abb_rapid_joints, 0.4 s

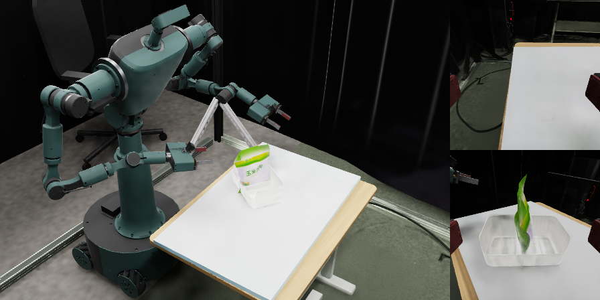R joints 120 -76 28 109 -32 -19 -144, 313 -39 217, 62 77 -14, 79 -62 6, 86. L joints -78 -93 108 -138 31 30 -19, 400 412 170, 95 -1 -32, -1 -100 1, 86. Camera 1255 -1296 1315, -46 68 -56, 83 56 0
T_ROB_R: MoveAbsJ [119.7,-75.6,28.1,108.9,-31.8,-19.0,-143.5], vmax, fine, tool0;
T_ROB_R: g_MoveTo 85.9;
T_ROB_L: MoveAbsJ [-78.1,-92.7,107.7,-138.4,31.0,29.7,-18.6], vmax, fine, tool0;
T_ROB_L: g_MoveTo 86.0;

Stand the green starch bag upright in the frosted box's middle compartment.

Stop;
